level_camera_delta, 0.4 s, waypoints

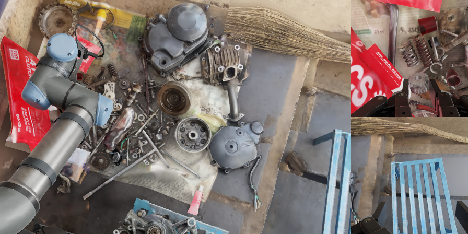R 542 1086 -42, 12 87 48, 97 1 -25, 88. L -346 1457 324, -20 97 -15, 93 14 -35, 29. Camera 1532, 0 99 16, 100 0 0

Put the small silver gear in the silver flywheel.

L612461478497508489471
